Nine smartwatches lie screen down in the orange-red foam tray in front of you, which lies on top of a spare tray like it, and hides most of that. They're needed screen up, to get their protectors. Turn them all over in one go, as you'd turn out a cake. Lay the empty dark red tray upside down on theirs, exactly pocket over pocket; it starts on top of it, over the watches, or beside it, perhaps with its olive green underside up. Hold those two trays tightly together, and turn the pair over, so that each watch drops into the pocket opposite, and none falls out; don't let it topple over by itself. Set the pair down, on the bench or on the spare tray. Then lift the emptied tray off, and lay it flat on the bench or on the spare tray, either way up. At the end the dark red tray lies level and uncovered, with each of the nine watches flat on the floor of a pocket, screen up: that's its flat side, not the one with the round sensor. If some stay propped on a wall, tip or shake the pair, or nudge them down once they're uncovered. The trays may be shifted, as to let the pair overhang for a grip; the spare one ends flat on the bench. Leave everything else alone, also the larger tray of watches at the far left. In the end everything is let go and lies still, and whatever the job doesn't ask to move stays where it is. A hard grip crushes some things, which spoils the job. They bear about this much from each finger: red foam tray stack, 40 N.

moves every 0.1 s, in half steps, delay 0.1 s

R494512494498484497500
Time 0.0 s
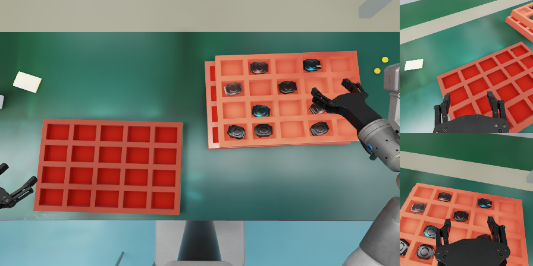C583 R578632298476558578595500530073e581620173 L390635245530560574593500462073e417604132

R490524490493470492500
R494534485491466489494
R492532486492466491494
R491534484492466491493
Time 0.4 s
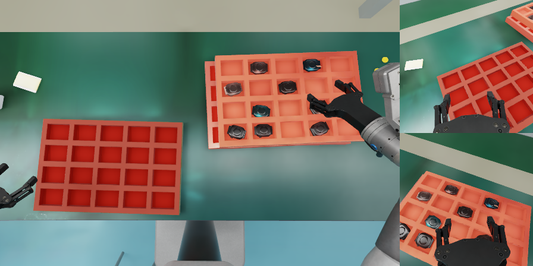C583 R576637295462564567585496552067e590616175 L390635245530560574593500462073e417604132

R490532487492464491500
R490530487492464491495
R493528488494466490500
R491528489494466490495e557454527
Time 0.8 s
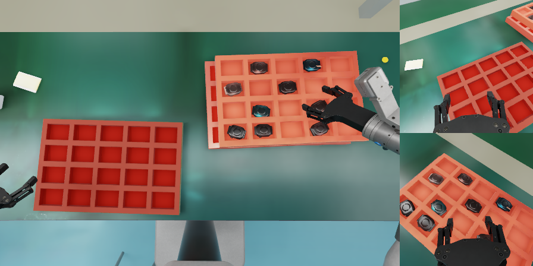C583 R573643292450569553568494573062e600609179 L390635245530560574593500462073e417604132

R491528489492464491500e559448531
R498532488491464489495
R493530488492466491500
R491528489494466490494e531460542
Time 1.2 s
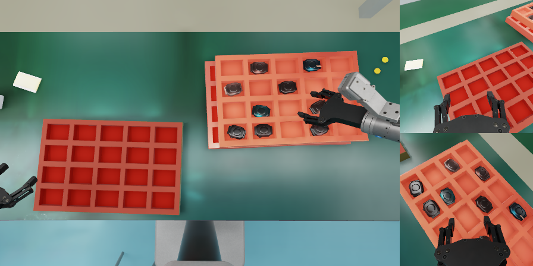C583 R571649289444574537549494587057e608602185 L390635245530560574593500462073e417604132

R491526489494464490500e531456547
R497528490494464490495
R492528491493466492500
R492524493495470491495e504478548
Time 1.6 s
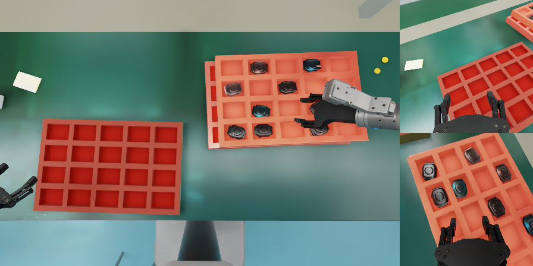C583 R569655286442579518524496597051e611597194 L390635245530560574593500462073e417604132

R491518496496474493500e506472543
R500516496496478493500
R499508498498488497500
R496506498498490497500
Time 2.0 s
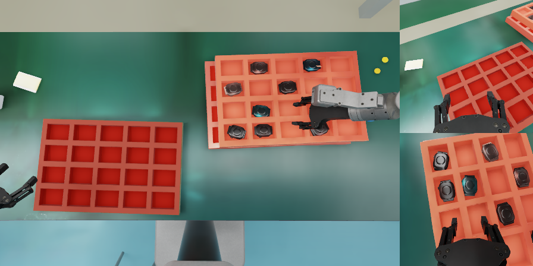C583 R568658285443582508510498599048e611593201 L390635245530560574593500462073e417604132

R497510495498486497500e507476524
R494512497498486497500e509472527
R502512496496486493500
R498508497498486497500
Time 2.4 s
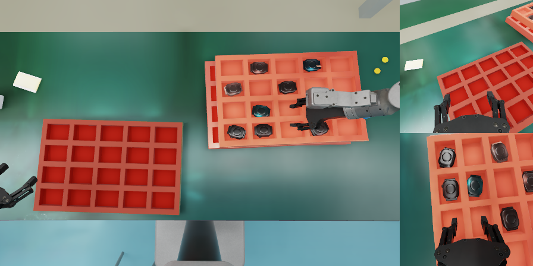C583 R567661283445584500500500600048e611591205 L390635245530560574593500462073e417604132

R497504499499492498500
Re504488507
hold
R505500501
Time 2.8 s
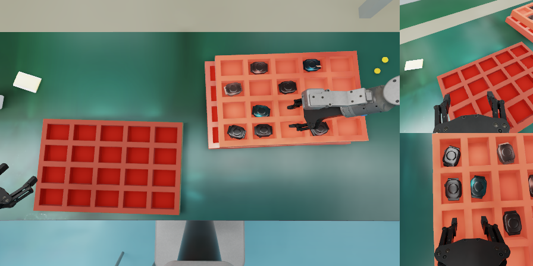C583 R567661283446584497496500600048e611590207 L390635245530560574593500462073e417604132

hold
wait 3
R495528499500500500494
R489554497500502500494
R486552492
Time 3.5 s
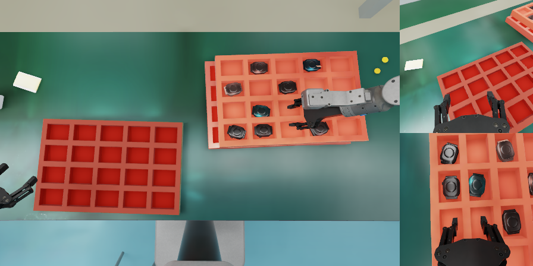C583 R566666284446584499497499600043e610590208 L390635245530560574593500462073e417604132

R491534492e500492509
R495516496500498500460e507486508
R505506497501498497460
R503502501500500500471
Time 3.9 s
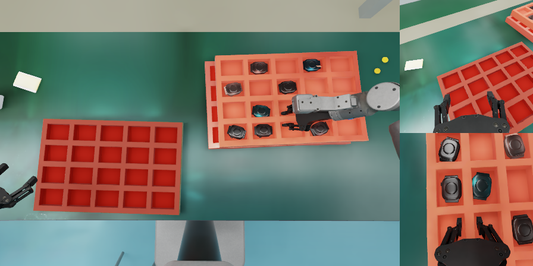C583 R565670283446584498496500600012e610590209 L390635245530560574593500462073e417604132

R500500500500500500489
R500500500500500500489
R500500500500500500488
R501498493
R501496486
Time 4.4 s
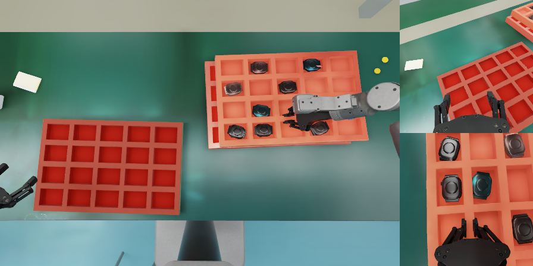C583 R565670282446584498496500600012e611589207 L390635245530560574593500462073e417604132

R502496467
R500496459e531472469
R499496466e527470478
R502496471
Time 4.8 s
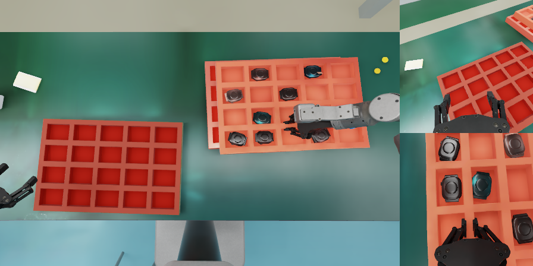C583 R566670276446584498496500600012e614586204 L390635245530560574593500462073e417604132

R500496475
R498498476
R496498481
R498498485
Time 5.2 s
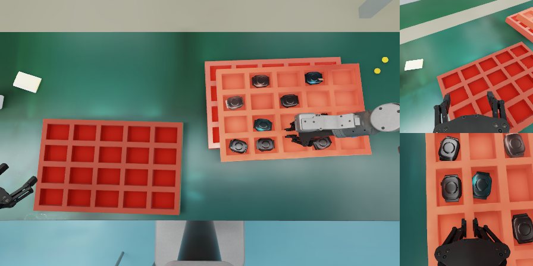C583 R566670271446584498496500600012e617583200 L390635245530560574593500462073e417604132

R499498489
R499498489e508482498
R498500488e510482497
R499502487
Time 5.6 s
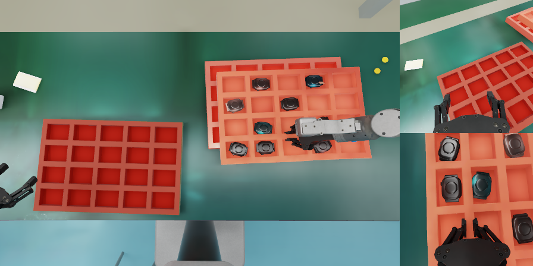C583 R566670269446584499497499600012e619581199 L390635245530560574593500462073e417604132

R498500492
R497500495
R497500495500500500530
R497500495500500500530
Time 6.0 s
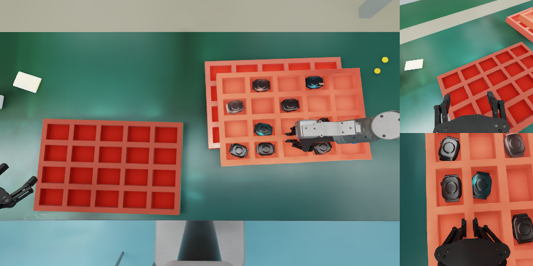C583 R566670268446584499496499600017e619581199 L390635245530560574593500462073e417604132

R498502497498500501524
R501502497498500501507
hold
hold
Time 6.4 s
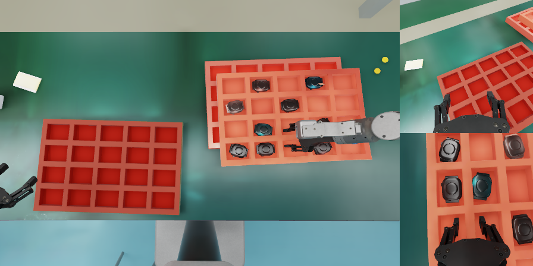C583 R566670268445584499497499600041e619580198 L390635245530560574593500462073e417604132

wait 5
R496458498
R492414498
R466424508
R440460509
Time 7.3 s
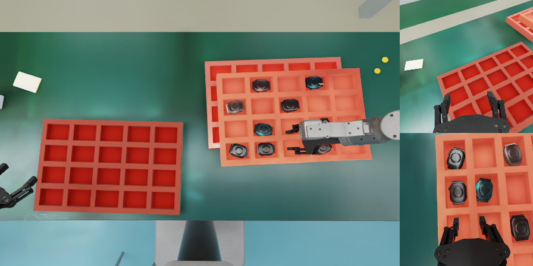C583 R563660266446584497497501600042e621577197 L390635245530560574593500462073e417604132

R428480502503502501500
R425484501
R424488500
R424490500
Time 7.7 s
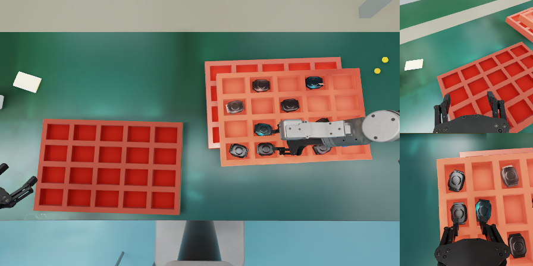C583 R549658265446584498498501600042e620579199 L390635245530560574593500462073e417604132

R424490500
R424490500
R424490500504502502500
R424490500
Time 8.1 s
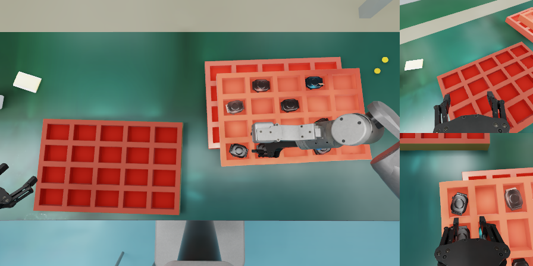C583 R532658264446584499499501600042e616584203 L390635245530560574593500462073e417604132

R423490498
R423490498
R424490500
R423492498503502501500
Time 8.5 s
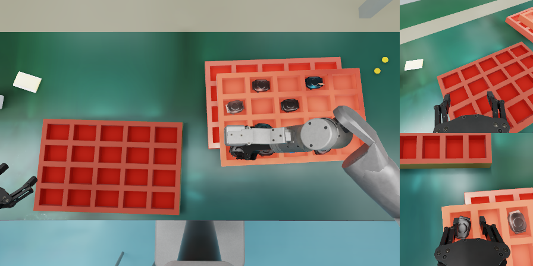C583 R518658262446584499500501600042e610590208 L390635245530560574593500462073e417604132

R425492497
R424494495
R425496497
R425498494
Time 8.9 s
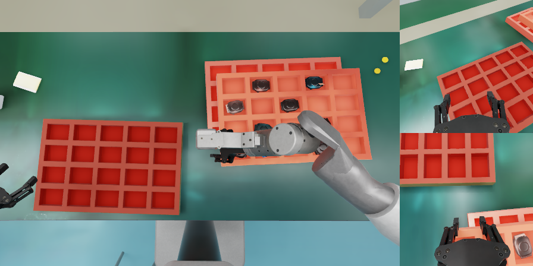C583 R503658260446584500500500600042e602596213 L390635245530560574593500462073e417604132

R427500493
R427504493501502502500e449538515
R429504492e447538512
R428506486
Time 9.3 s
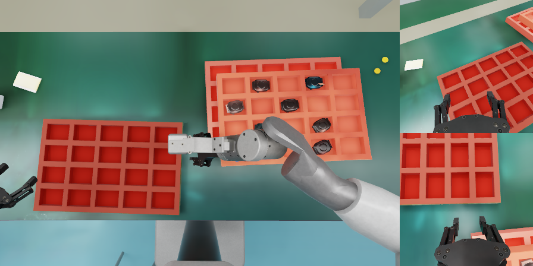C583 R490660258446584500500500600042e594602216 L390635245530560574593500462073e417604132

R429508488
R429510485
R430512487500502500500
R429514485
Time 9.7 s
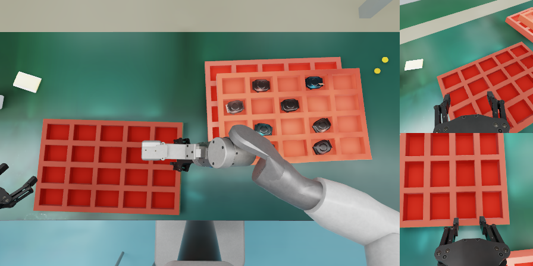C583 R476662254446584500501500600042e583608218 L390635245530560574593500462073e417604132

R431514484
R433514483501502502500
R431514484
R436514484
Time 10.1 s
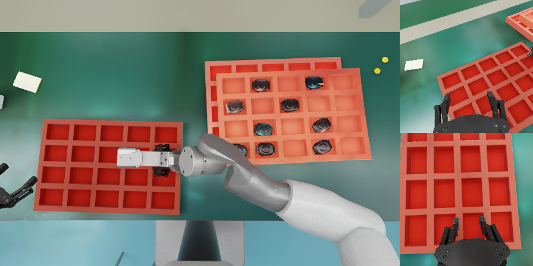C583 R462666251446584501502500600042e572612218 L390635245530560574593500462073e417604132

R458508492
R469506494
R469506499
R468504495
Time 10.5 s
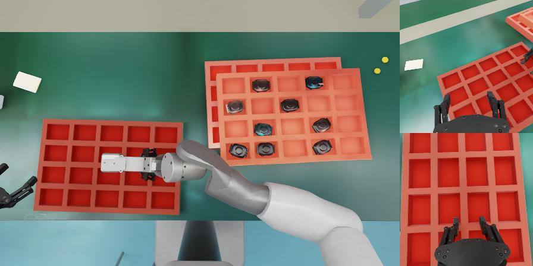C583 R454668248446584501501500600042e564614218 L390635245530560574593500462073e417604132

R474504499500504500500
R481504499
R484502500
R485500502
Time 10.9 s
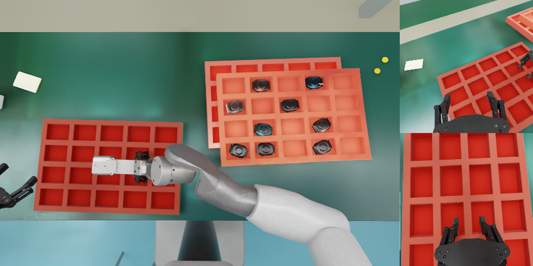C583 R449669247446584501503501600042e560615217 L390635245530560574593500462073e417604132

R487500501
R488500502
R488500502
R490498503
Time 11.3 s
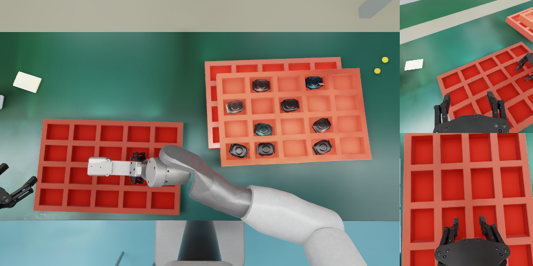C583 R447670246446584501503501600042e558615217 L390635245530560574593500462073e417604132

R496498505
R499498505
R501498506
R500498504
R499496505
R500498504
